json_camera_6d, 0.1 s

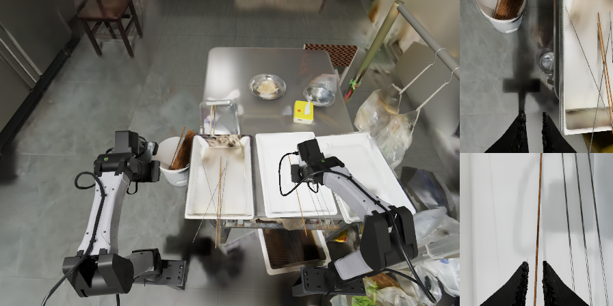R 270 86 949, -1 16 99, 100 -2 2, 16. L -255 71 834, 16 17 97, 99 -2 -16, 18. Camera 951, 0 -55 -84
{"right": {"position": [0.270, 0.086, 0.949], "rotation": [-0.017, -0.987, 0.160, 1.000, -0.015, 0.016], "gripper": 0.016}, "left": {"position": [-0.255, 0.071, 0.834], "rotation": [0.002, -0.986, 0.168, 0.987, -0.025, -0.159], "gripper": 0.018}}

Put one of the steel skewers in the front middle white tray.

{"right": {"position": [0.261, 0.031, 0.968], "rotation": [-0.029, -0.995, 0.093, 0.998, -0.025, 0.052], "gripper": 0.016}, "left": {"position": [-0.255, 0.071, 0.834], "rotation": [0.004, -0.986, 0.167, 0.987, -0.023, -0.160], "gripper": 0.017}}
